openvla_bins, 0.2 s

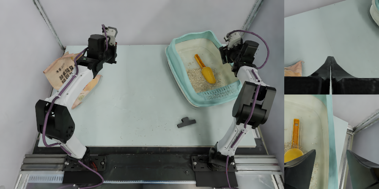R 461 -230 1013, -9 -62 78, 89 -40 -22, 61. L -135 -200 932, 31 -49 82, 94 27 -19, 0. Camera 949, -3 -51 -86

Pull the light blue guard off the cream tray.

131 130 139 128 128 128 179 128 128 128 128 128 128 0
